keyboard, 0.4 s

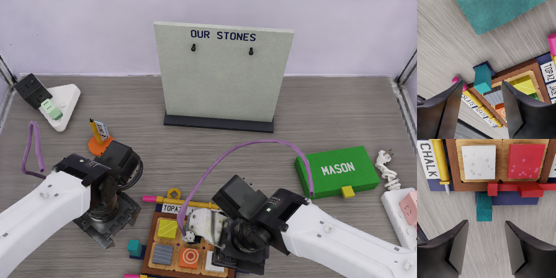R 81 782 222, -27 96 5, 13 -1 99, 47. L -184 779 271, -16 98 12, 59 0 81, 49. Camera 861, 0 84 54, 100 -1 0

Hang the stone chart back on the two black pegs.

L> d15 r8 s17 k1 q16 l1 x1
